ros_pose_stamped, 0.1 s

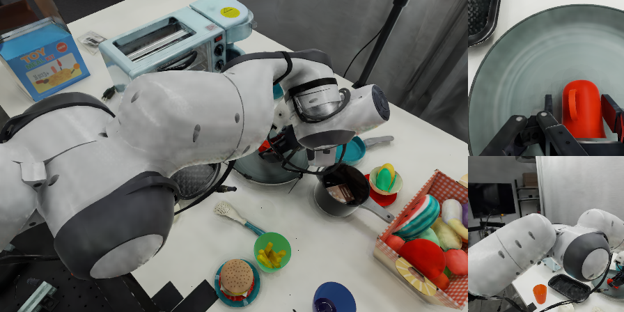R 720 -4 36, -14 57 -81, 97 23 -1, 54. Camera 305 -293 688, 41 42 -81, 71 -70 0
pose: {position: {x: 0.7201, y: -0.0037, z: 0.0360}, orientation: {x: -0.593, y: -0.743, z: -0.188, w: 0.246}}
gripper: {position: 0.0542}

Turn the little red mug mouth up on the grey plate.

pose: {position: {x: 0.7319, y: -0.0115, z: 0.0262}, orientation: {x: -0.598, y: -0.732, z: -0.204, w: 0.254}}
gripper: {position: 0.0544}
